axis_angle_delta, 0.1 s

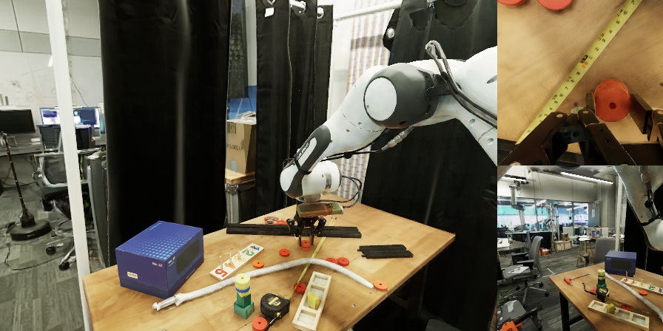R 604 -288 23, -1 0 -100, 60 80 -1, 36. Camera 123 463 531, 69 -68 -25, -70 -71 -1

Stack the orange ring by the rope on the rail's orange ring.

position: -0.2 0.2 0.2; rotation: 0.58 -0.81 0.00 0.5; gripper: 6.0
